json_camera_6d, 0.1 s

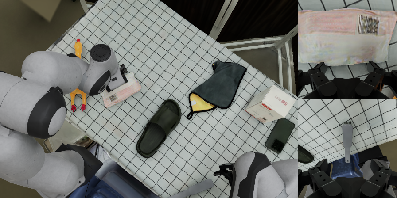R 258 313 1017, -50 36 79, 36 91 -20, 85. L -159 -83 1271, 1 22 98, -87 48 -10, 80. Camera 1237, 0 -21 -98
{"right": {"position": [0.258, 0.313, 1.017], "rotation": [0.792, -0.183, 0.582, 0.355, 0.914, -0.196], "gripper": 0.085}, "left": {"position": [-0.159, -0.083, 1.271], "rotation": [0.491, 0.850, -0.192, -0.871, 0.480, -0.103], "gripper": 0.080}}

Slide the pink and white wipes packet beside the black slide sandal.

{"right": {"position": [0.258, 0.313, 1.017], "rotation": [0.792, -0.184, 0.583, 0.356, 0.914, -0.195], "gripper": 0.085}, "left": {"position": [-0.144, -0.055, 1.264], "rotation": [0.551, 0.816, -0.175, -0.834, 0.540, -0.111], "gripper": 0.080}}
